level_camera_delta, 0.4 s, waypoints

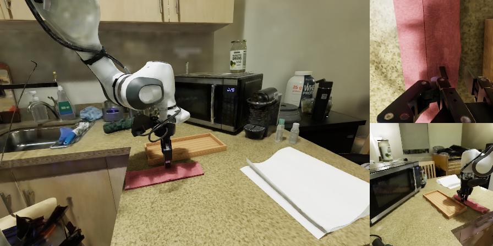R -74 343 543, 0 100 0, -21 0 98, 30. Camera 375, -1 33 94, 100 3 0

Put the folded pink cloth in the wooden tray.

R500498496500500500501
